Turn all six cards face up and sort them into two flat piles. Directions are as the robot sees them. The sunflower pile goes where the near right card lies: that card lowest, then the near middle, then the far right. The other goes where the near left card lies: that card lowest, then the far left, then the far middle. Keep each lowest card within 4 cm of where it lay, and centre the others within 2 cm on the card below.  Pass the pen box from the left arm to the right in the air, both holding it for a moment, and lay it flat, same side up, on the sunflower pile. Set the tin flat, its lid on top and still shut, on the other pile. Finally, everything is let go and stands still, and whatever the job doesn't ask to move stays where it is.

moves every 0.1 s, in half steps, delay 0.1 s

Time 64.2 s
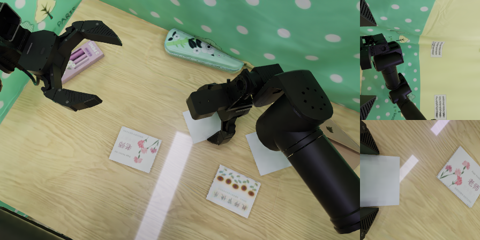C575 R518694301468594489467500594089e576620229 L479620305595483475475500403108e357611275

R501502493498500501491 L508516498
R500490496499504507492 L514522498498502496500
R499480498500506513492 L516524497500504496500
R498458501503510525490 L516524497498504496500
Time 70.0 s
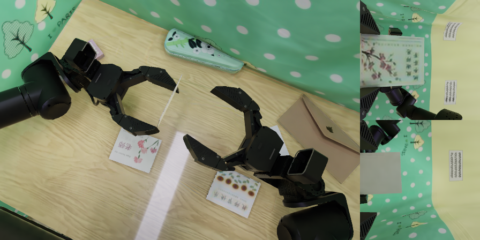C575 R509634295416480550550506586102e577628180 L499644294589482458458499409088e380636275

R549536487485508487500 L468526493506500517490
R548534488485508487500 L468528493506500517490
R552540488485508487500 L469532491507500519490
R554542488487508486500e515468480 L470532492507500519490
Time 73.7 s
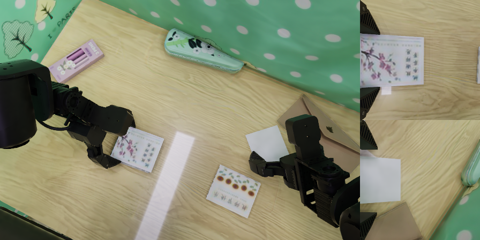C575 R560689285487590542595500530102e591610184 L469691286533594488466500406088e369618285

R493530512 L496512500
R496518511 L497506499500500500515
R497512508 L499502498500500500515
R500504504501498502489 L496496500500500500512
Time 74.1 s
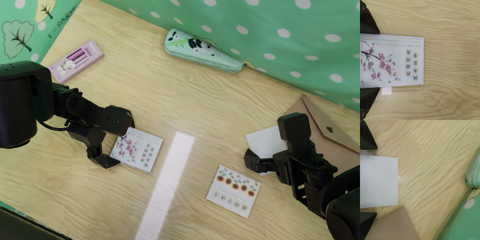C575 R559694287486590542595500530102e589614186 L468692286533594488466500406092e368618285

R500500500501498502489 L494490501500500500506
R504496500499500498481 L499482498497500493507
R501496497497500499486 L506476495493502486506
R498498496498500501488 L514464498490500478505
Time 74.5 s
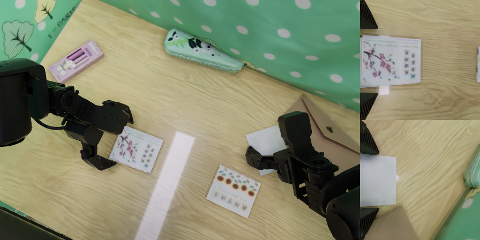C575 R559694288486590542595500531089e589614186 L468690285536592487465500406104e366616284

R498500496498500501491 L520452499487500473500
R493492499504498505492 L527444505489500472500
R486484502511496510492 L529442506489500472500
R493488499507496505490 L518464505492500484500
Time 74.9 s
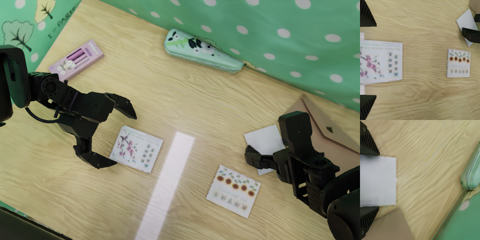C575 R557692289483588544595502532088e589613185 L474679284553582478464499407108e360610280

R484478499511494510490 L521466508492498484500
R467458509522488518490 L538446500487500473500
R460444504523488520490 L542440509488500470500
R451434499521488521490e509454463 L543442511488500470500
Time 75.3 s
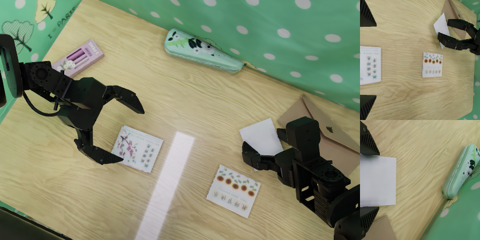C575 R552685291471579554592508538088e591606179 L481668285566570473463498407108e358609279

R448422498523486520490e509448467 L547442506488502470500
R447418496523488520490 L547444506486502471500
R449418491523488520490 L550442507485500469500
R450418488524486522490 L553444508485500469500
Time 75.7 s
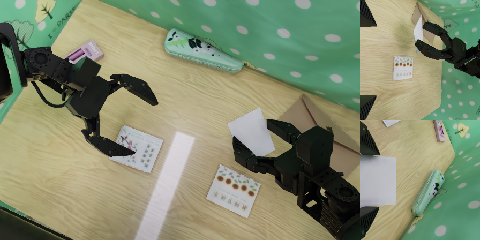C575 R541667292454562564586514549088e593596172 L491656286579550466462498408108e361614279

R453418485521486521490 L554446507485502469500e536560492
R458410491524490522490 L554446507485500469500e544562490
R465406497526490523490 L553450508487500468500
R469414495526488523490 L552452506485502469500
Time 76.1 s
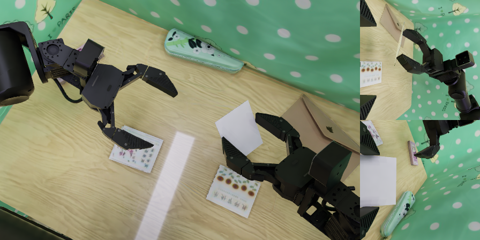C575 R531649290439542567578518560088e589598164 L502644287588527461460498408108e369625278

R476426496526488521490 L552458506486500471500
R483436497526490521490e475538485 L548462504486500471500
R488446499524490522490e478544495 L542470500485502469500
R490452503525488524490 L538476502485502469500
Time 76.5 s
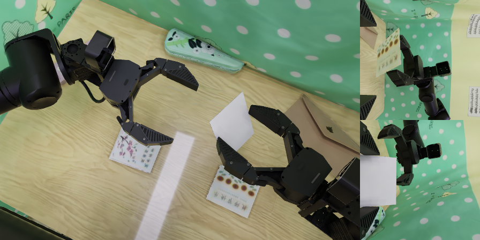C575 R525633288428518567569517570088e584605159 L513634288591503459459499409108e379635276

R495460503526488521490 L533484500485500469500
R495468503526490521490 L529486500485500469500
R497472504526490523490 L523494498484502472500
R497476504525488524490 L520494499484502472500
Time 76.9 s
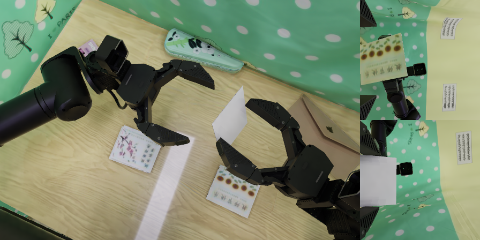C575 R523625288421494561559513579088e579615162 L519629287588478459458500409108e392644271

R498478505524488522490 L518496500485500469500
R500480504526490521490 L515498499485500469500e575530462
R501482506526490523490 L513498500486502476500
R501484506525488524490 L511492504488500479500
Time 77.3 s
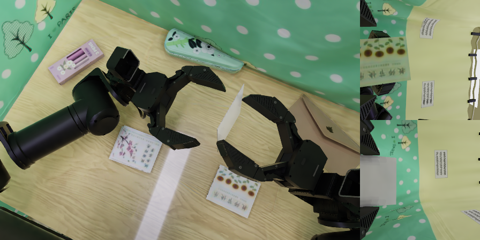C575 R522621288418471550550507586088e572628169 L523627286580456460456501410108e406650265

R501484506523490520490 L510496502492498488500
R503486505519492517490e458544542 L513502498
R502486504511496510490 L510508497e503496512
R501486506 L511508495e503494516
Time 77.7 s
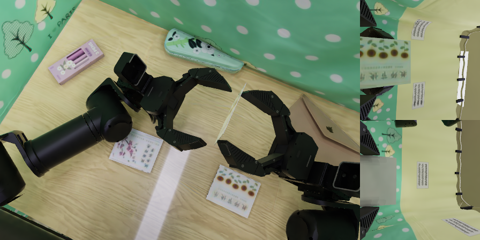C575 R522618288420454538543500590088e564638177 L525626287577448463457500410108e412652262

R501490502 L511506495501502502484
R503494501 L509502496500502500484
L506500499500500500474
L504500498500500500481
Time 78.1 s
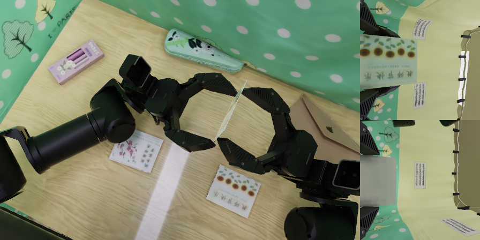C575 R522617288421452538543500590088e563639178 L527627286577449462456500410094e413651264

L502500499500500500489
L500500500500500500492e496496511
L500500500500500500492e496496511
L500500500500500500492
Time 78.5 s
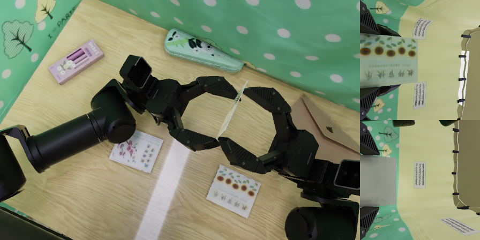C575 R522616288421452538543500590088e563639178 L527627286577449462456500410088e413651265

hold
hold
R499502498499500498521
R501504497499500498521
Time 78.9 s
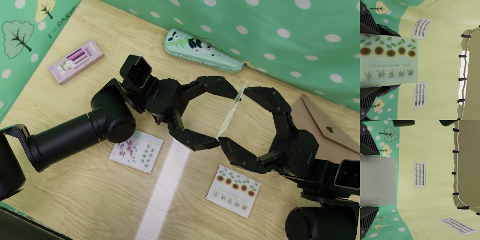C575 R522616288420453538543499590089e564638178 L527627285577449462456500410088e413651265

R513502496496504495516 L501512497503500505490
R523500493494506492508 L502522495506500513490
R534500488490510485500 L503540483510500522490
R542500486488512479500 L504550476512500525490
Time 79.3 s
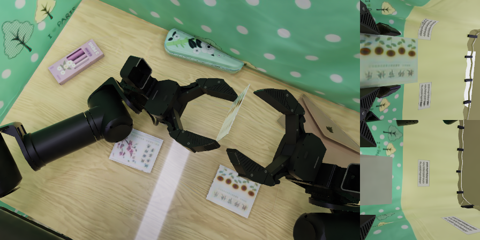C575 R525617287419458542546500589108e567635174 L528631285580455461457500410088e410650266

R543498484486512476500 L502560468513500527490
R541498485487512477500 L502564463513502527490e462490509
R525500488491508486500 L500542473508502516490
R523500489492506488500 L503542474508502516490
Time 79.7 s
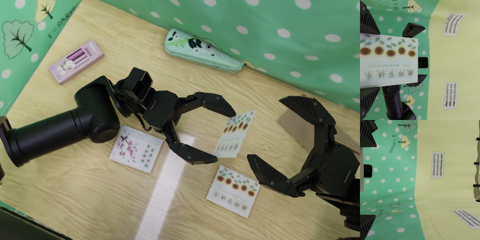C575 R533617285418475552553500585108e575623166 L528643279587474458457500410088e402648268

R529498491491506486500 L505556469510500522490
R525496492495506489500e506478480 L501546475509500518490
R521496492e496496487 L501546471508502516490
R523496491 L504558467510500522490
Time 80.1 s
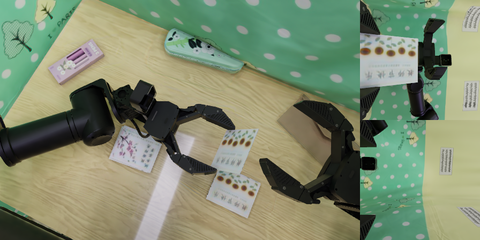C575 R538617283419484556556500583108e578617162 L529652274590488457457500410088e399647269

R520496495 L502546472509500518490
R521498497 L500544473509502518490
R522496494 L503560470511500523490
R516496497 L500540478508500516490
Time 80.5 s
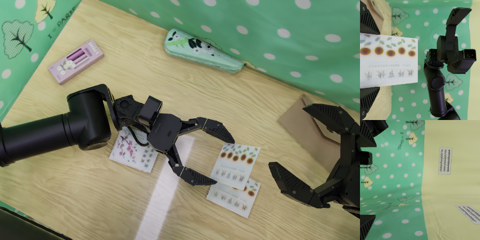C575 R542616282419483556556500583108e577617161 L530664269590505457457500410088e396646269

R513498498 L500534478508502516490
R514498498 L502550477512500525490
R516498497 L501548475514502529490
R514496498 L500538478513502527490
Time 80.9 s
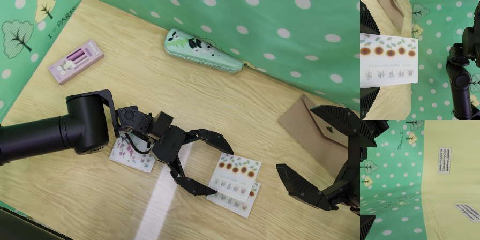C575 R545616281419483556557500582108e578616160 L531674265588523459458499409088e394645270

R514496498 L501530484515500526490e504496509
R514498498 L501528484515502526490e510498511
R514498498 L504518489513502527490
R512498497 L503516492513500527490
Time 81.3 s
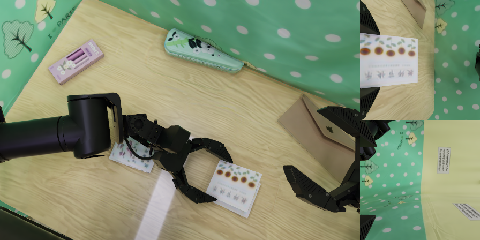C575 R547615281419483556557500582108e578616160 L530682262581545461457499410088e395644273

R508498498 L503510492515500526490
R504498500 L503510492515502526490
L505504496514502524490
L503506496515500526490
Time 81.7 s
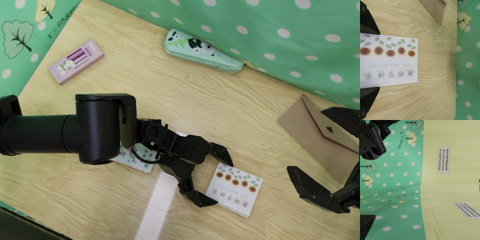C575 R548615281419483556557500582108e578615160 L530686261569564467458498409088e402643278

L503508496515500526490
L503506496515502526490
L502508499513502523490
L502506499511502519490
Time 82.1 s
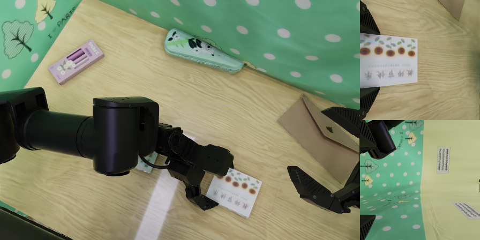C575 R548615281419483556557500582108e578615160 L530688260555579474458499409088e414641283

L500508500506500513490
hold
L499502503
hold
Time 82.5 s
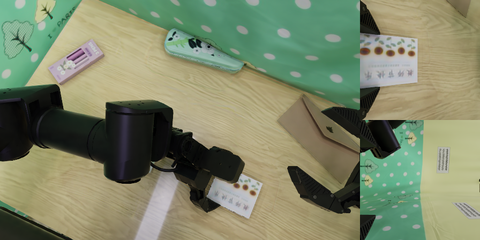C575 R548615281419483556557500582108e578615160 L530689260549584477458499409088e421640284

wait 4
L503508501
L506516499
L504514498
L501508497
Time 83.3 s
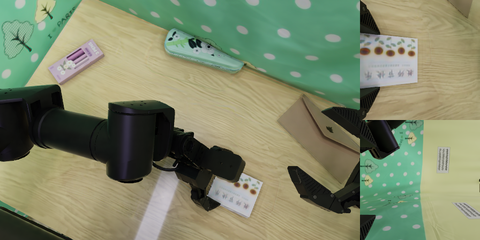C575 R548615281419483556557500582108e578615160 L531691260549584477458500409088e421640284

L500504500502500499515
L500502500502500499515
L497496499500500500512
L494490501499500498506
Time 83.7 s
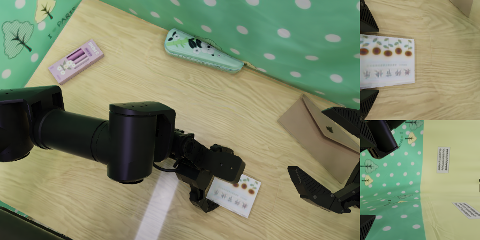C575 R548615281419483556557500582108e578615160 L531692260549584478458500409098e421640284

L489482505498496501488
L486476507499494503486e498492510
L475474517499490503488e486494509
L459478535500484504494
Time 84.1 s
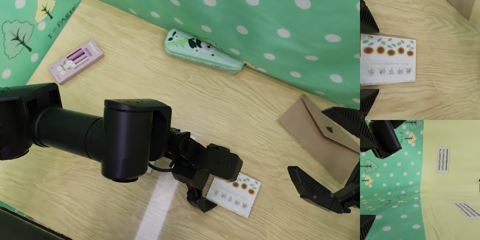C575 R548615281419483556557500582108e578615160 L528688261548585478461499408091e420640285

L448484540500484504500
L445484537499488503500
L449486538499490503500
L448488536499490503500
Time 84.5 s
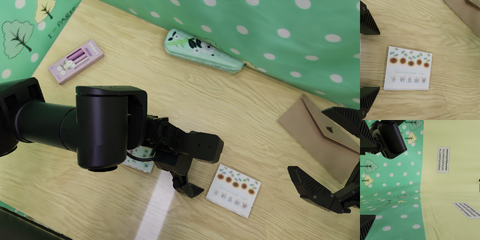C575 R548615281419483556557500582108e578615160 L518685270548586484471498404088e412639285

L445490537499490503500
L441490539499490503500
L465494524498494501500
L465494524499492503500
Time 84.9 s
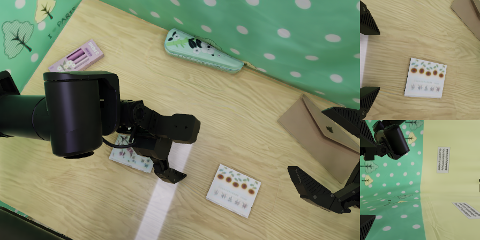C575 R548615281419483556557500582108e578615160 L508683278547587487477497403088e403637286

L450494530499490503500e453480509
L440492546500488504500e442474508
L465494534501492502500
L466494527500494500500
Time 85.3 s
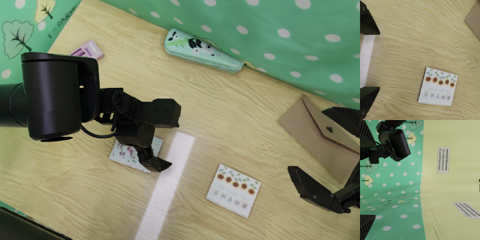C575 R548615281419483556557500582108e578615160 L498682284545588489484496401088e394634287

L450496530499492503500
L439496545500488504500
L463496524499494503500
L464496526499494503500e461474503
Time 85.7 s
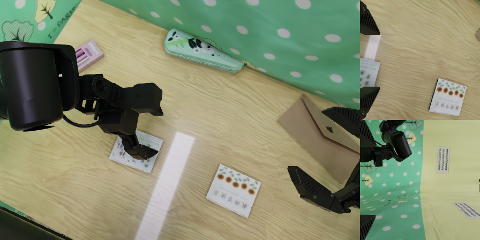C575 R548615281419483556557500582108e578615160 L489681291544589492490496401088e386631286

L451496532499492503500
L440496555504488503500
L464498526500492500500
L462498523499492503500
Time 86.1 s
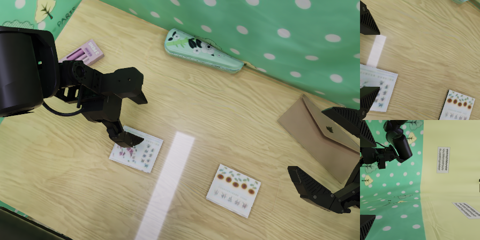C575 R548615281419483556557500582108e578615160 L480681298543590494495496400088e377625286

L450498530497492504500e457460498
L441496544500490504500e448448498
L461498534502492504500
L464498531501492502500
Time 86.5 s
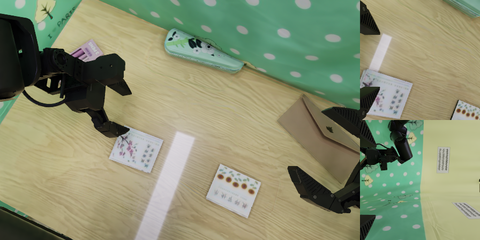C575 R548615281419483556557500582108e578615160 L470680304541591496501495400088e370618285

L452498534499490503500
L437500545500488504500
L464500526499494503500e473464495
L461502525499494503500e475464494
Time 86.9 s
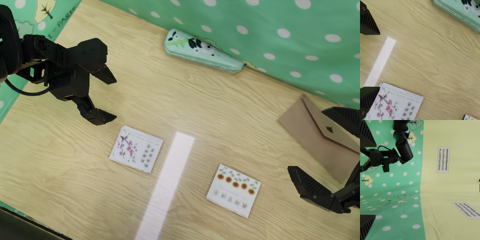C575 R548615281419483556557500582108e578615160 L461680311540592498508495400088e363612283

L451500537499492503500
L436500546500488504500
L462500527501492502500
L461502525499492503500
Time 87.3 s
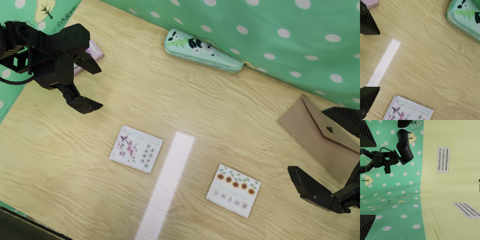C575 R548615281419483556557500582108e578615160 L452680318538593501513495401088e358605282

L451502532497488504500
L449500538500488504500
L454500533500488504500
L449502533498486505500
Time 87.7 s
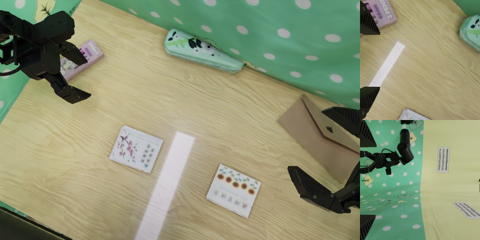C575 R548615281419483556557500582108e578615160 L443680325536593503521495402088e355600280

L452502534501482506500
L459502531501482506500
L465502524498484505500
L470502521498484505500
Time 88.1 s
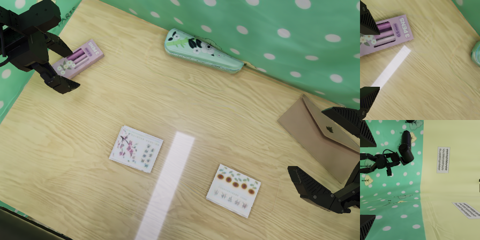C575 R548615281419483556557500582108e578615160 L434680331531595506532496405088e354597280

L475502517499484507500
L481502516500484504500
L487500515500484504500
L485500511498482505500
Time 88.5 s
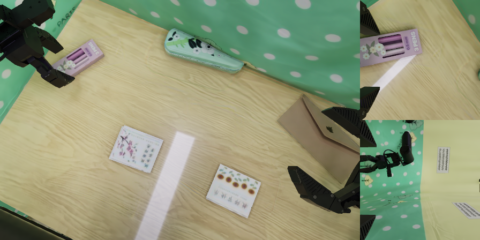C575 R548615281419483556557500582108e578615160 L429681334526596509543497410088e355598280

L493498508500484504500
L490498511501484506500
L492502506498484505500
L491500509499484503500e506498508
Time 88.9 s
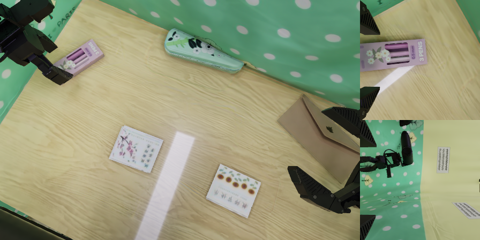C575 R548615281419483556557500582108e578615160 L427681336520597511554499416088e357602281

L492500511501486502500e500484509
L485504511501486506500
L495504504499492503500
Le499494503
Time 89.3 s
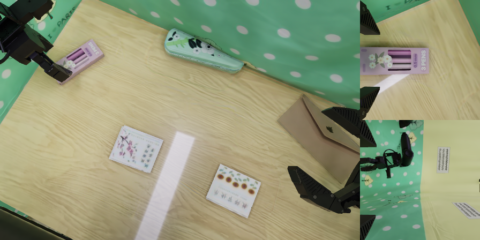C575 R548615281419483556557500582108e578615160 L425682337516598513562500421088e358603282

L499498503e496488502
L496498502
hold
hold
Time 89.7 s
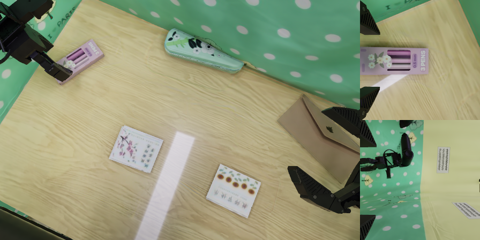C575 R548615281419483556557500582108e578615160 L425682337516598513562500422088e358602282

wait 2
L503514501
L506530504500502500500
L508540503
L509540500e505504506
L504530500500500500495e503496505
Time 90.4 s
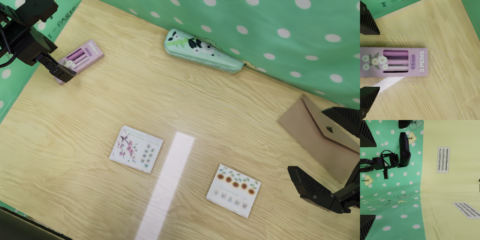C575 R548615281419483556557500582108e578615160 L426688339517598513561500421088e359604283

L500520500501500502495
L499512503501500502480
L504508503500500500482
L503504501500500500466
